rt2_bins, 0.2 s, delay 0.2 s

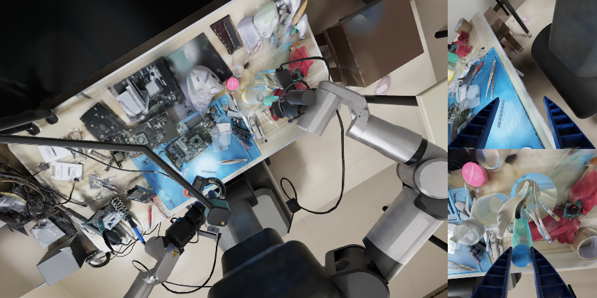R 355 -349 155, -1 0 -100, -9 -100 1, 27. L 125 39 65, -6 -79 -61, -77 43 -48, 67. Camera 582 -104 1003, -30 0 -95, -49 -86 15

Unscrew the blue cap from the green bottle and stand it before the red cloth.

0 119 137 130 128 127 100 255 128 128 128 128 128 128 86
